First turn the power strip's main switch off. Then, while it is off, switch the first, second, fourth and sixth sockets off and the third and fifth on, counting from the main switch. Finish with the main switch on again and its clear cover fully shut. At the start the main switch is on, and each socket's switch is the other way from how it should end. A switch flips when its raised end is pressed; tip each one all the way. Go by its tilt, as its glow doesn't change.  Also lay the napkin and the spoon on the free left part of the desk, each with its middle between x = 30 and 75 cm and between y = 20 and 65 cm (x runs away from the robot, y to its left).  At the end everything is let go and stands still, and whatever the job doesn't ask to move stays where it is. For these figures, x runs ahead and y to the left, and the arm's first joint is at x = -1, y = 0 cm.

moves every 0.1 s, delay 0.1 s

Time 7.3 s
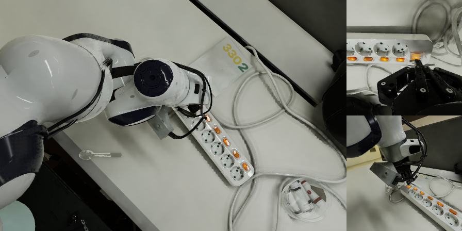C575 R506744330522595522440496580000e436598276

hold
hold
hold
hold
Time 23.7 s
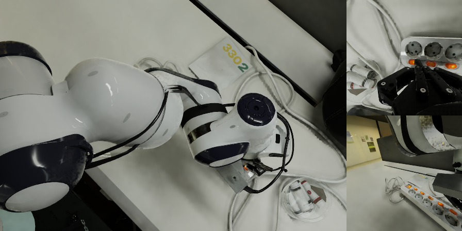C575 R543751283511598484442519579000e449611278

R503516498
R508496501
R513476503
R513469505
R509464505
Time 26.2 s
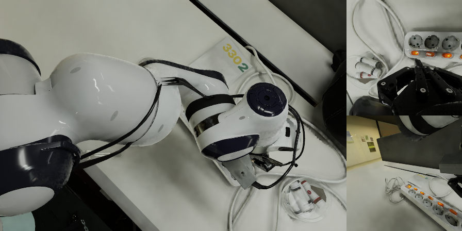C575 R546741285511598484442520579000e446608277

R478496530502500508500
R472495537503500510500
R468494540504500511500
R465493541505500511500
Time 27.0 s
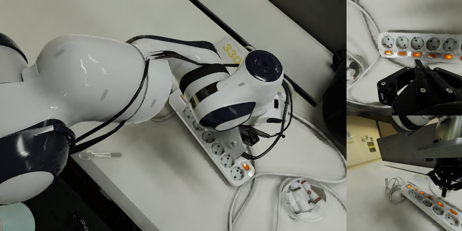C575 R533741300498599484439512578000e443607280

R471495534505502509500
R470495535505502508500
R468495536505502509500
R463495540505502510500
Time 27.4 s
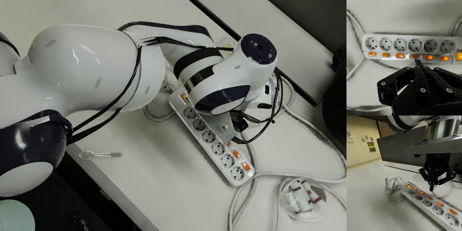C575 R526741309491598484439507579000e442607282

R470495533505502508500
R470495535505502508500
R469496535505502508500
R467496537504502508500
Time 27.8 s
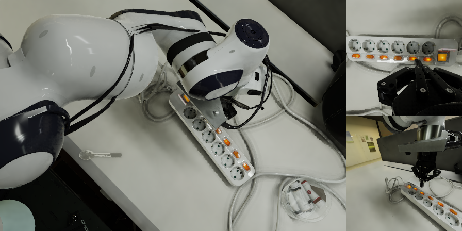C575 R518741317486598485439503579000e441607284

R470496534504502507500
R475503528504502506500
R481508521504502505500
R485512516504502505500
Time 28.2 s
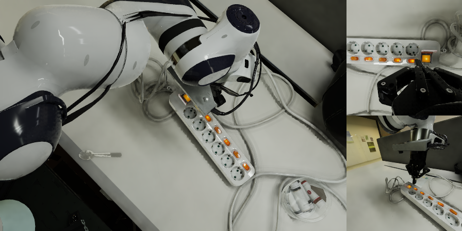C575 R512741325482597485439501579000e439607285

R487514513504502504500
R489514513504502504500
R490513514505502503500
R491511515505502503500
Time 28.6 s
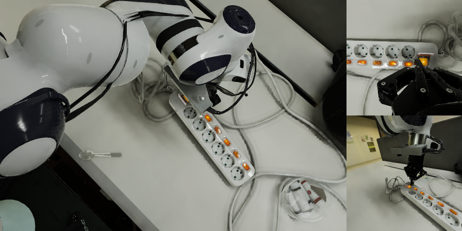C575 R509744326480597485439500580000e440608286

R492510516505502502500
R492510515505502502500
R493508515505502502500
R494506513504502502500
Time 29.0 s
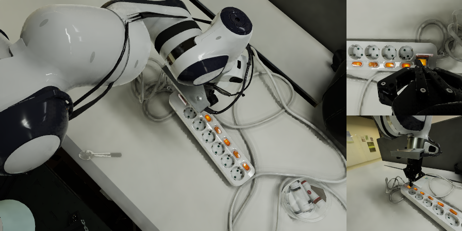C575 R508747327480597485440499580000e440610287

R495504512504501502500
R496502512505501502500
R496502512505501502500
R497502512505501502500
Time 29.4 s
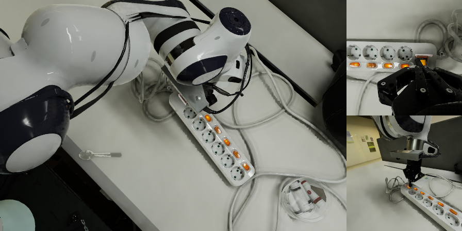C575 R507747327479597485440499580000e440610288

R497502510504501502500
R499502506503500501500
R500501502
hold
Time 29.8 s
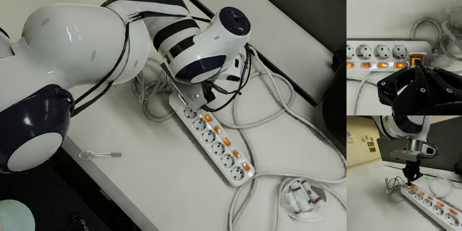C575 R506748330478597488441496581000e440610288

hold
hold
hold
R500504501
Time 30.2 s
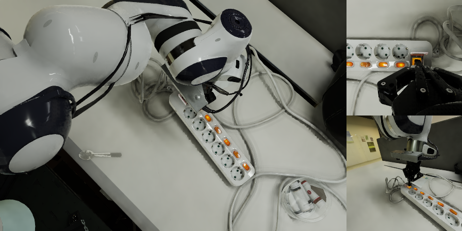C575 R507748330478597489441495580000e441611288

R500508502
R500512502
R501514502
R503514502
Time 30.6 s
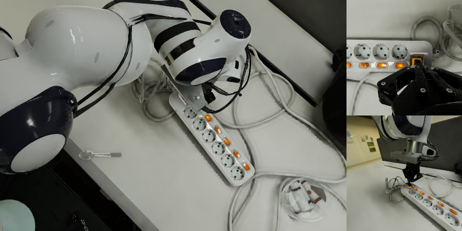C575 R506749330478597489441495580000e441611288

R504515503
R503514502
R502514502
R501494499
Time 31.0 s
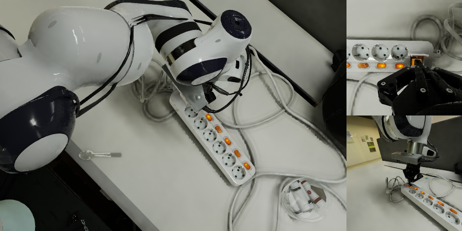C575 R507750331478597490441495580000e441612288

R499474497
R499467496503500495500
R498460496507501489500
R496459493511501484500
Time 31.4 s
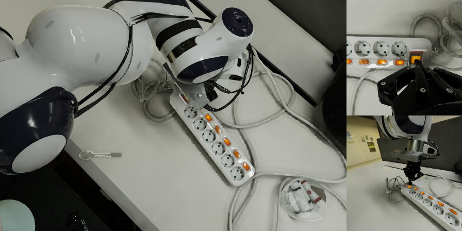C575 R509747332480598492441495580000e440610287

R488461488512501482500
R482471486508500488500
R479480487504500494500
R481488491
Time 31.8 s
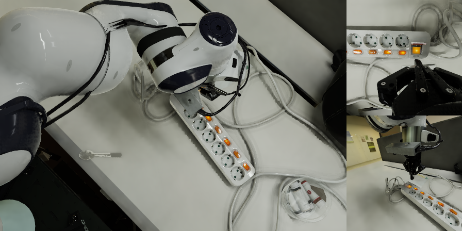C575 R511738331496600502441496581000e435600282

R486493495
R490496497
R490497497
R491496497
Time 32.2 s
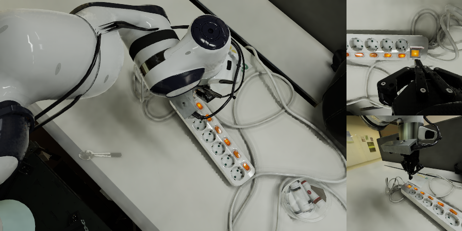C575 R509737330497600503441496581000e433598280

R494495497
R497495497
R500497497
R502499498
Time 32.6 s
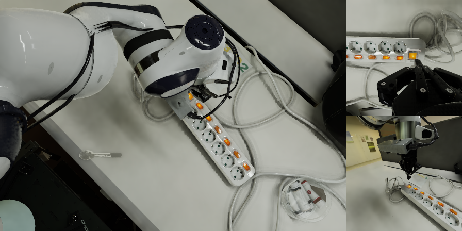C575 R506735330497600503441495580000e431596279

R502501499
R502502500
R501502501
R501502501
